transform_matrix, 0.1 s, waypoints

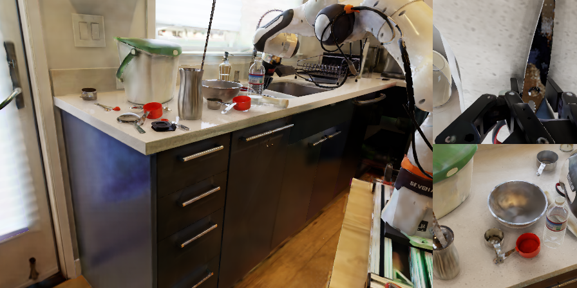R 643 -543 14, 30 -8 -95, 18 98 -3, 33. Camera 137 754 273, 45 -82 -35, -86 -50 7
matrix: -0.937 0.182 0.299 0.643 0.164 0.983 -0.084 -0.543 -0.310 -0.030 -0.950 0.014; gripper: 0.033

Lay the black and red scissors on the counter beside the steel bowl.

matrix: -0.937 0.174 0.302 0.641 0.159 0.985 -0.074 -0.541 -0.310 -0.022 -0.951 0.009; gripper: 0.000
